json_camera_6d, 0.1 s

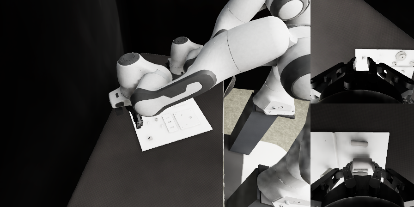R 127 -77 1188, 3 66 75, 94 -26 20, 55. L -78 79 866, 1 66 75, -34 -70 63, 32. Camera 890, 0 -66 -75
{"right": {"position": [0.127, -0.077, 1.188], "rotation": [-0.330, -0.701, 0.632, 0.943, -0.264, 0.200], "gripper": 0.055}, "left": {"position": [-0.078, 0.079, 0.866], "rotation": [-0.941, 0.261, -0.216, -0.338, -0.702, 0.627], "gripper": 0.032}}

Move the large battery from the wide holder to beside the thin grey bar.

{"right": {"position": [0.123, -0.073, 1.191], "rotation": [-0.330, -0.708, 0.624, 0.944, -0.249, 0.217], "gripper": 0.015}, "left": {"position": [-0.078, 0.079, 0.866], "rotation": [-0.941, 0.260, -0.216, -0.338, -0.701, 0.628], "gripper": 0.032}}
